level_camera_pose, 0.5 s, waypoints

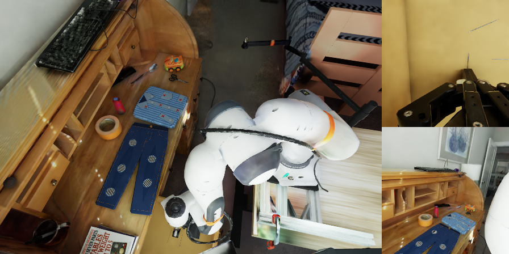R -54 1122 166, -1 100 -1, -21 -1 -98, 1. Camera 1109, 0 85 53, 100 0 0
R486780292499600499479499402001

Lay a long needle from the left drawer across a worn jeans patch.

R487755293500600500479500402000
